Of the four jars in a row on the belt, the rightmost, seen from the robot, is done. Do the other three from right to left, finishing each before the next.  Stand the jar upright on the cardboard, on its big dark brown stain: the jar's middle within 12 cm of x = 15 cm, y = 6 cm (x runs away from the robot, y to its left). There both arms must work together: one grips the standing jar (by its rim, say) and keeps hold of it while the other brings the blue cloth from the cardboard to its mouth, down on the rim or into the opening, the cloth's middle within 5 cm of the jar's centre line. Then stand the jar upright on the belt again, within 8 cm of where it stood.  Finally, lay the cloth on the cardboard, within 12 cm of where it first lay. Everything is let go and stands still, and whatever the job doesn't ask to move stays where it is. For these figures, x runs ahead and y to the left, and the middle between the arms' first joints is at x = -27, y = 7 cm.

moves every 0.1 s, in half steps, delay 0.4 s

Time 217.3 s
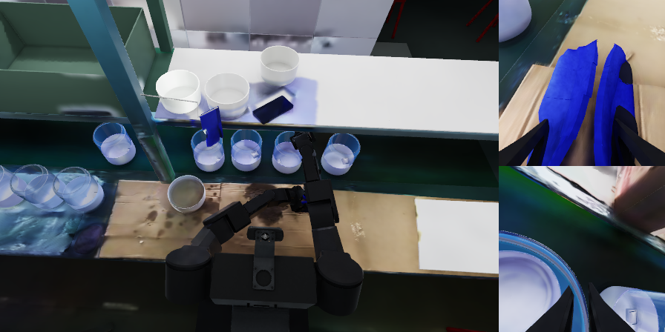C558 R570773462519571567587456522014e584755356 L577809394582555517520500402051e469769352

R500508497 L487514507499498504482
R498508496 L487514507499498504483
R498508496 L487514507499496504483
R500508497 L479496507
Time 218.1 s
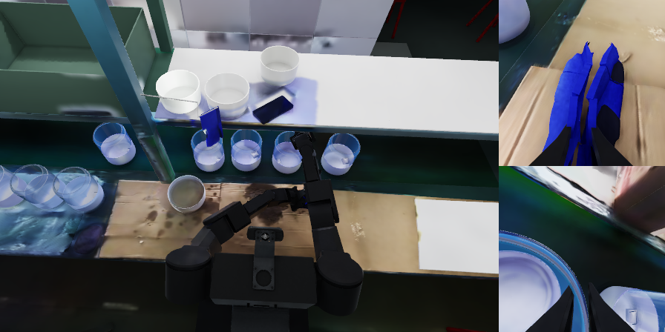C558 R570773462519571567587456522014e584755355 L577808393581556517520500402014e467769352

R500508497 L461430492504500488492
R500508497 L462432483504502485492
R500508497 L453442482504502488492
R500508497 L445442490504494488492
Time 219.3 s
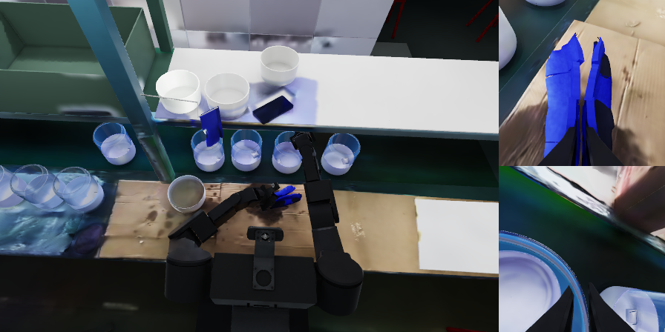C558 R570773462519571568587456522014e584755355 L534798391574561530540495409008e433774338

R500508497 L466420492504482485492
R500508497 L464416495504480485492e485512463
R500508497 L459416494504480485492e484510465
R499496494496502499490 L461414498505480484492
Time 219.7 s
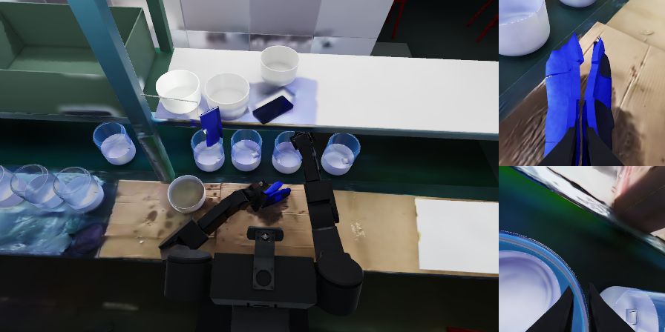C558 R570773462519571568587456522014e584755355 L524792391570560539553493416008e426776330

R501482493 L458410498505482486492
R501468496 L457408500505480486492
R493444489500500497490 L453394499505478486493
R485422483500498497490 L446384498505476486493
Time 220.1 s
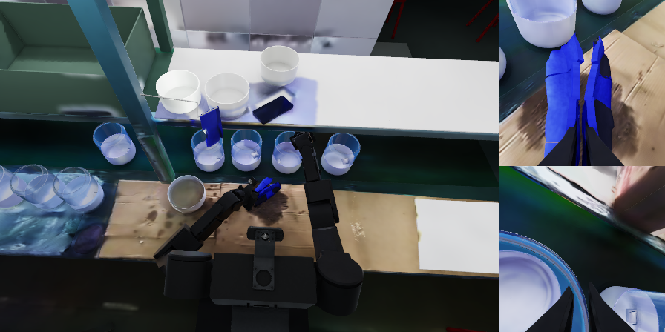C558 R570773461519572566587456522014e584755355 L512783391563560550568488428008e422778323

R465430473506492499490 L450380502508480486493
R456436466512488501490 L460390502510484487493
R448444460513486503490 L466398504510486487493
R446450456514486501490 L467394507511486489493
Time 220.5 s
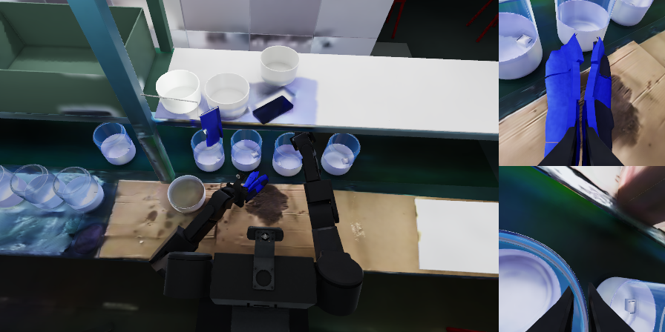C558 R569773457521577560587457526014e584757354 L500773391555561557579484441008e419777320

R441448455514484501490 L464394507512484491493
R437442457513484503490 L465396506512486491493
R435444457513484503490 L478408503513490490493e474460540
R434450454512484501490 L483422502513492493493e468456538
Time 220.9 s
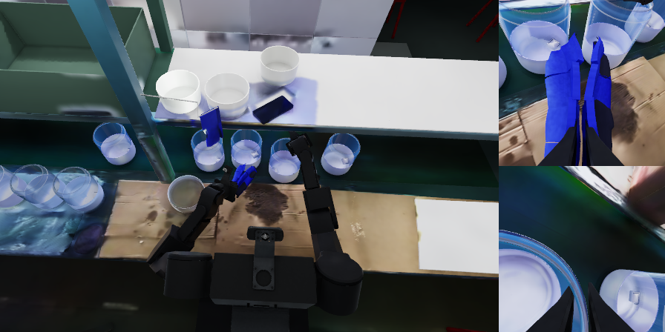C558 R562772447516578561585457532014e583763350 L490762392548561562586480453008e416775322

R435452453512486501490 L492436494510500497493
R435452453513486503490 L506450492509502495493
R434452451513484503490 L516460492511504493493e484472521
R435454450510484503490 L518466493511506493493e478468521
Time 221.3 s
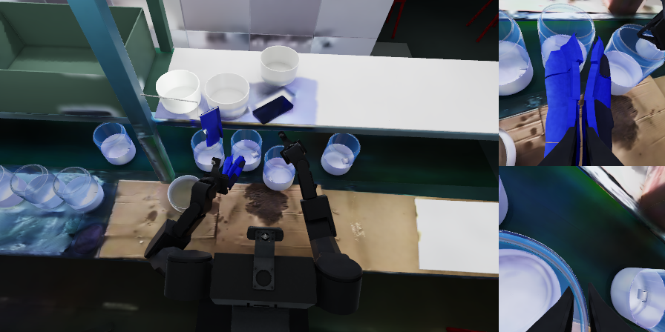C558 R552770437510577562581458540014e582769344 L481751394541560569591480464008e414771326

R438456450510484503490 L515466491508508499493
R441456455512484501490 L517468491506506495493
R448458460510488503490 L522466492509506495493
R456460469510490503490 L515476494506504495493e482472517
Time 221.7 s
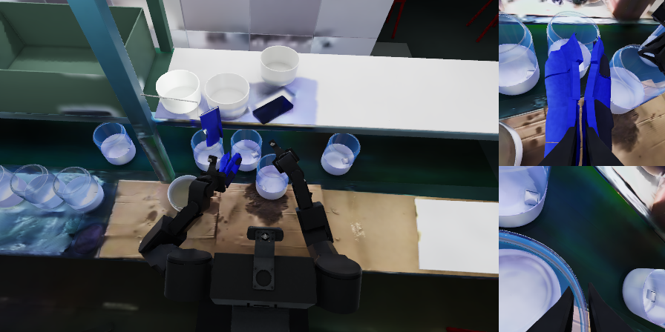C558 R542770426504577563578458546014e579774339 L480749394540559570591479465008e410766329

R463460476510490503490 L508488496e476466514
R470462480509492502490 L495496496
R484464485508496499490e596426556 L497498500
R502460497511498493490e584428555
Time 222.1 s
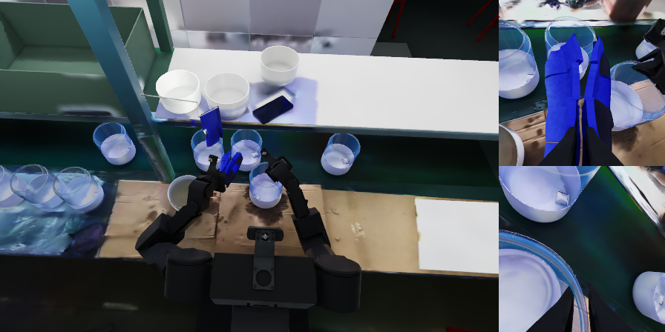C558 R533770417499577564574457552014e579776337 L482745394544556570590477463008e408763330

R510460510515496487490 Le482476507
R489474504512498501490 Le479472507
R484480501509496502490
R489482501509498502490
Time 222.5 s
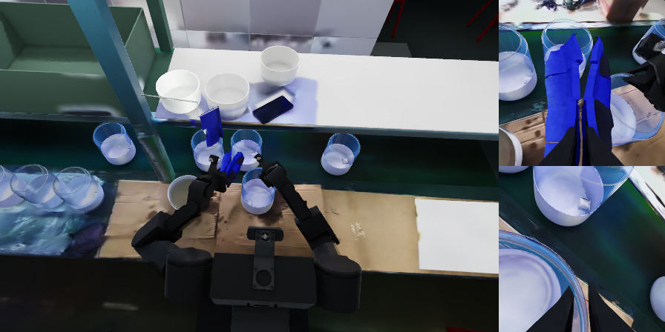C558 R529770413497577563572458555014e586772339 L481745393543557570590479462008e405760332

R489486501507498501490
R492486501507498501490
R492486501e505490509 Le489484504
R494486501e504488511 Le489486504
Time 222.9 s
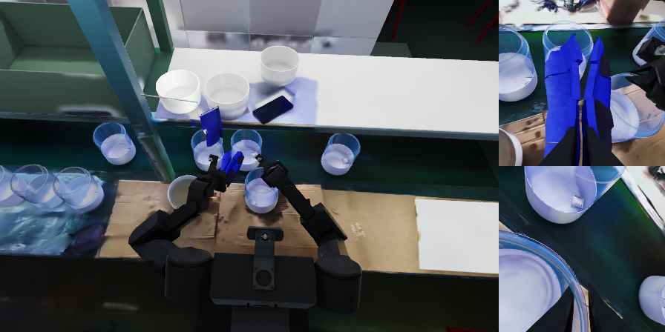C558 R529770413496576565572457555013e591769341 L481745393542557571590479462008e404758333

R496484502
R498482503
R498482503
R500486503
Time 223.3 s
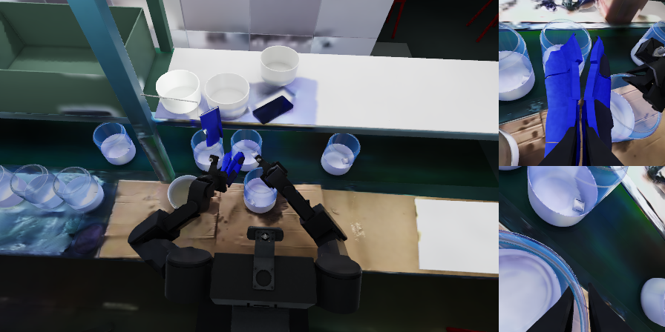C558 R528770413495575566572457554013e591769341 L482745393543557570590479462008e403757333

R500486503
R502486504
R502486504
R502488504
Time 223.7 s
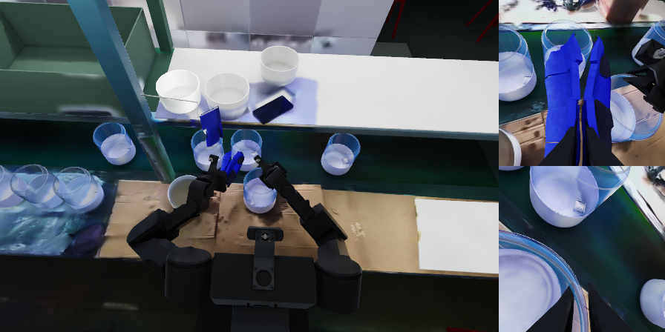C558 R527770412495575566571457555013e591768341 L482745393543557570590479462008e403756333

R500490503
R500494500
hold
hold
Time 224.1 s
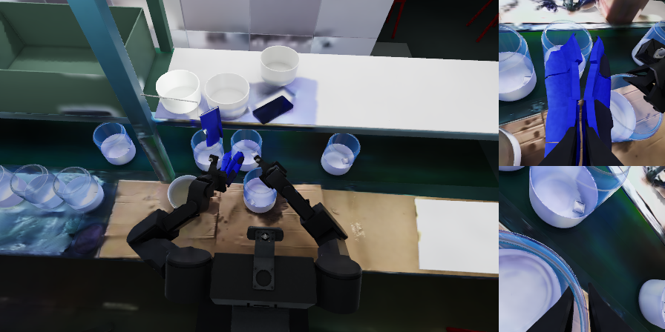C558 R527769413495574567571456554013e591768342 L482745393543557570590479462008e403756333

hold
hold
R500506500 L520502503
R498514499 L539504505
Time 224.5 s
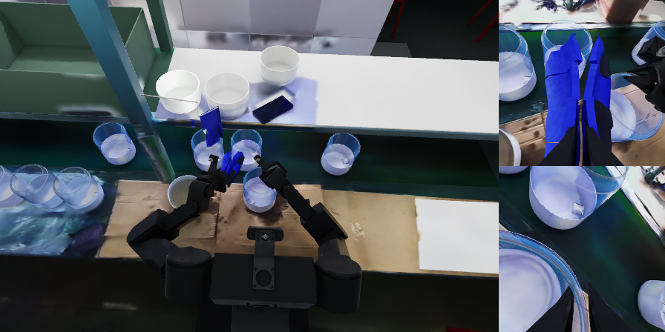C558 R527769413494574567571456554013e591768342 L482745393543557570590479462008e404756335

R501520498 L565506510
R504526495 L577512514
R504528495500502497490 L573518516
R504524495e511496499 L566522516e553500546
R501518496e513492503 L559522515e545496540
R496514495495496496490 L546514513
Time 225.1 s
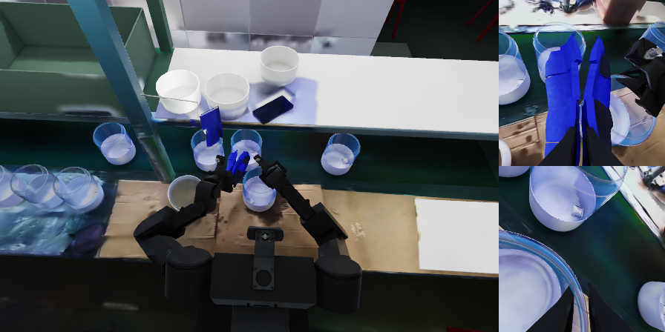C558 R527769413494573568572456554013e591768342 L492745394543556571590479462008e410757341

R496516495 L534522506
R492514494 L524526501
R492516494 L525532497
R491514495 L523526490e513510500
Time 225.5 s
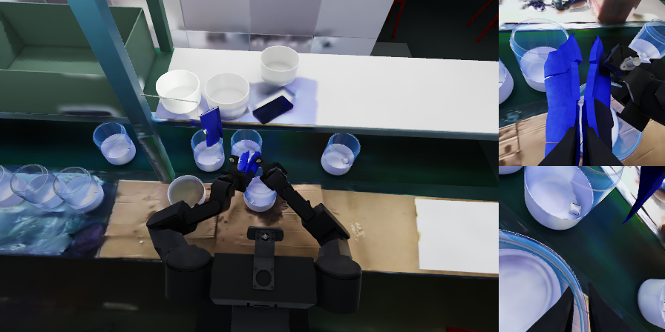C558 R528770413495572569573455552013e593767341 L502749396543557570590479462008e419758348

R494512495e506492505 L517524488e508502503
R492510494e508488506 L513518487
R498508496 L508508493
R501508498 L512506491
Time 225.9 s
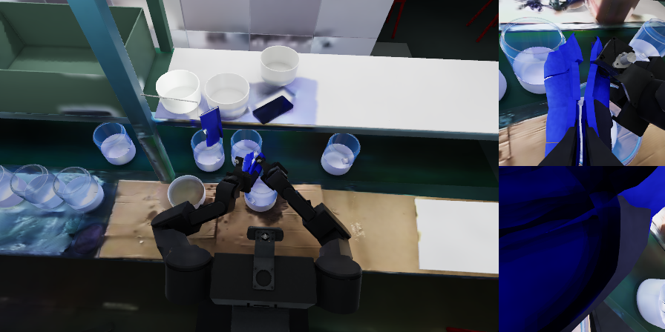C558 R528770413495572569572455552013e594766342 L506752395543556571590478462008e422759348

R501508498 L514506485
R501508498 L518506483
R501508498e512486507 L519504482
R501508498e512486507 L518502483e507496508
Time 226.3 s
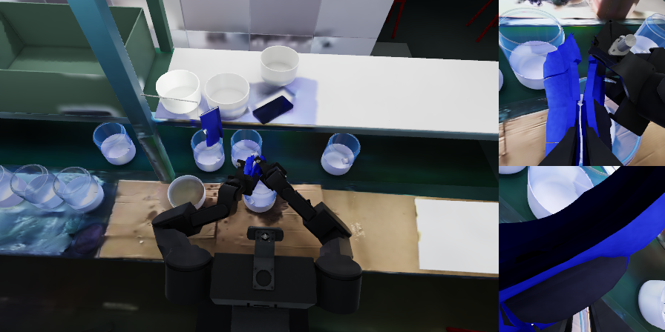C558 R527770413495572569572455553013e594766343 L506754394542557571591479463008e423760349

R501508498 L518502486500506497493e505496506
R501508498 L517500488500508500493
R501508498 L516500489
R501506498 L516498489
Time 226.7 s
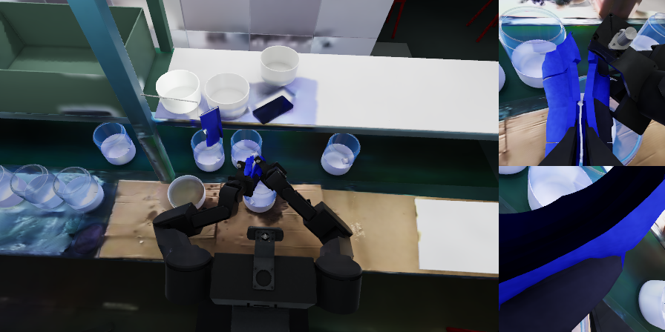C558 R527770413494572569572455553013e595765343 L506754393540557572591479465008e423759349

R501506498 L516498489
R501506498 L515498491
R501506498 L515498491
R501506498 L515498491
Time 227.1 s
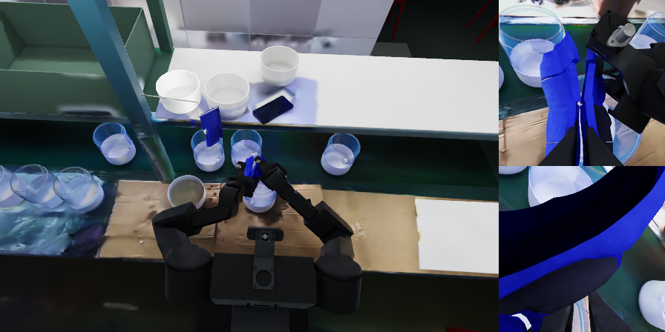C558 R527770413494572569572455553013e595764343 L506755393541557572591479464007e423759350

R501506498 L515498491
R501506498 L515498491
R501506498 L515498491
R501506498 L515498491
R501506498 L515498491
R501506498 L515498491
R501506498 L515504491
R501506498 L515510491
R501506498 L513516490
R498506499 L512520491
R498506499 L510518490
R497506498 L510518490
R497506498 L510516490
R497506498 L510516490
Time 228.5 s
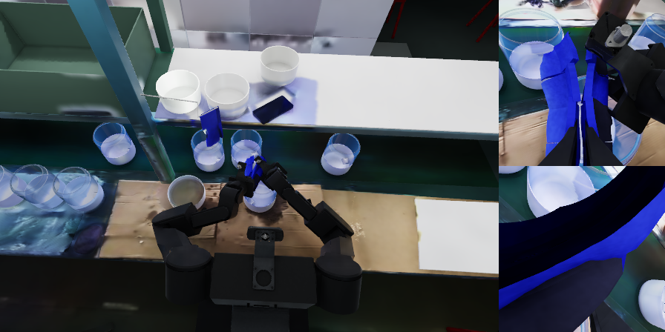C558 R528770413495572569572455553013e595764343 L507755393542555573591480463007e423759349

R497506498 L510516490
R497506498 L510516490
R497506498 L510516490
R497506498 L510516490
R497506498 L510516490
R497506498 L510516490
R497506498 L510516490
R497506498 L510516490
R498506499 L510516490
R497506498 L510518490494502495493
R497506498 L510518490491502488493
R497506498 L510520490486502482493
R497506498 L507520491486502476493
R498506499 L507518491489502479493
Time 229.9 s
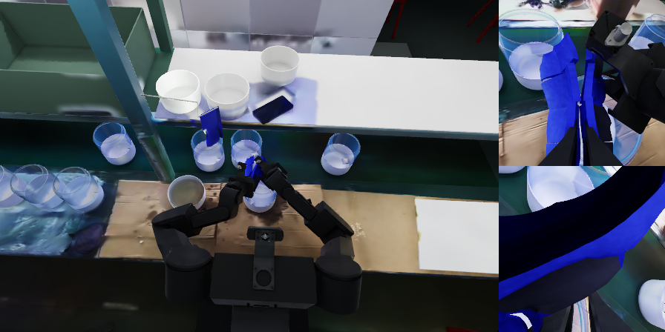C558 R528770413495572569572455553013e595764343 L507755393543554572590478463007e422761347

R497506498 L507516491489502484493
R498506499 L507512491492502491493
R498506499 L507512491494502495493
R498506499 L507512491
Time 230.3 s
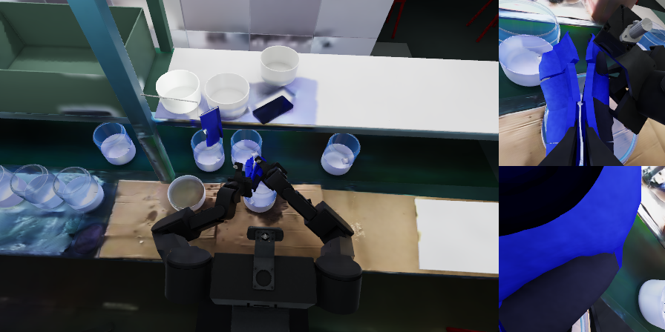C558 R528770413494572569572455553013e595764343 L507757393550552569587465464007e422764343

R498506499 L507512491
R498506499 L507512491
R498506499 L507510491
R498506499 L506510492
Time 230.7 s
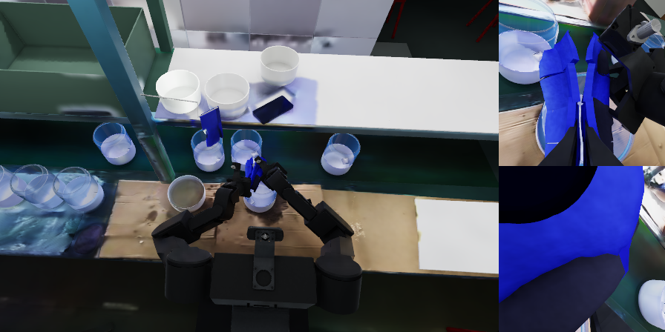C558 R528770413494572569572455553013e595764343 L507757393552552568585462464007e422767340

R498506499 L506510492
R498506499 L506510492
R498506499 L506510492
R498506499 L506510492
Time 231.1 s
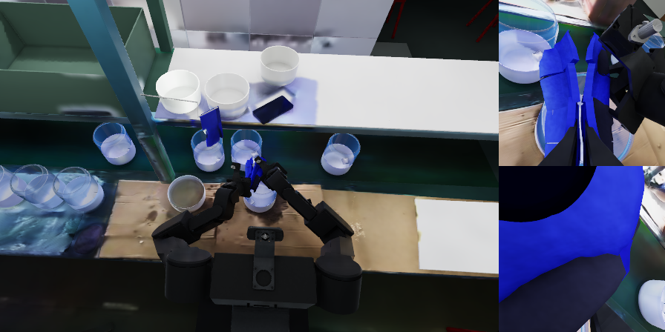C558 R528770413494572569572455553013e595764343 L507757393552551568585461465007e422767340

R498506499 L506510492
R498506499 L506510492
R498506499 L501500496499502504493
R498506499 L494490498500502510493
R498506499 L481470505505502516493
R502508501 L469456514509502517493
R502488501e511478516 L453438522513498515493
R502468501e510466526 L440428529515496517493
R520454523503504500490 L442438533515494514493
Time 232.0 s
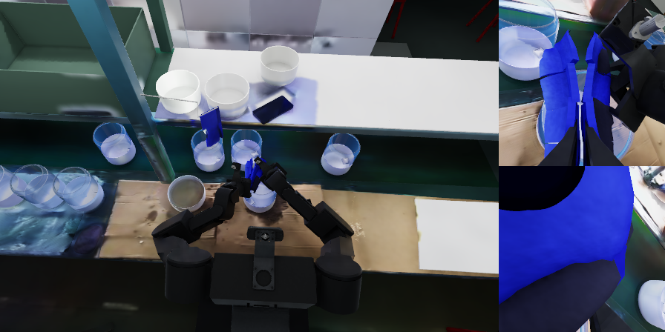C558 R527770412494572569571455553013e595764344 L506757392550556566586465464007e421764342

R545444550506512499490 L447452532511492509493
R563454569507518501490 L468474521506498505493
R571464578506520502490 L477478520509504502493
R574482575503522500490e531454519 L481486518507504501493
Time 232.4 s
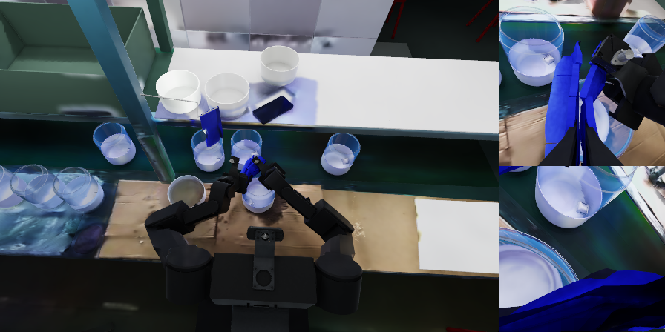C558 R526768412494575566571456556011e596760347 L499747394546558568589477460007e415755348

R555482553504516501490e528456516 L474490520504496501493
R554474554506514499490 L478498518503502502493
R556482558504514501490 L482502517505512504493
R563480572504518501490 L473504522505512504493
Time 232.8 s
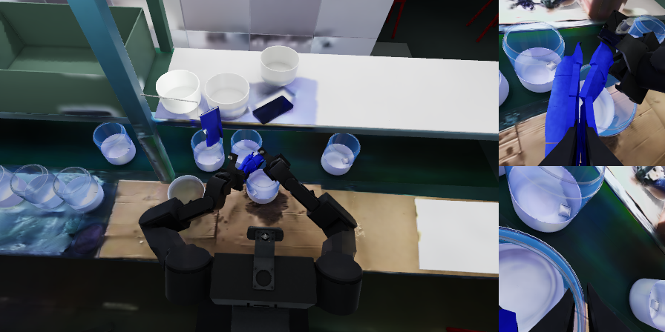C558 R534766421499575567575457550011e598756349 L499744395550556566586479453007e412752347

R554478552504516501490 L469506527
R555472553504516501490e516460515 L470504530503500502493
R559472561506516502490e515456519 L480504523505510504493
R571466575508520499490 L472510526504510505493
